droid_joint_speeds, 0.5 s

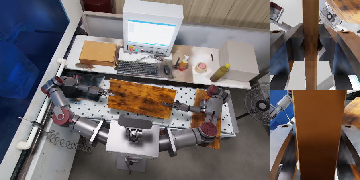R joints -14 51 -68 -78 69 -83 51, 304 -215 258, 10 100 0, 71 -7 -70, 13. L joints -7 33 70 -77 138 88 -74, 341 221 261, -10 -99 -2, 71 -6 -70, 12. Camera -184 -4 1379, 46 3 -89, 10 -99 2

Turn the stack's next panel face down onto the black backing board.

[-0.29, 0.18, 0.07, 0.28, 0.10, -0.18, 1.03, 1.00, 0.12, 0.16, 0.15, 0.26, -0.19, 0.25, -1.02, 1.00]
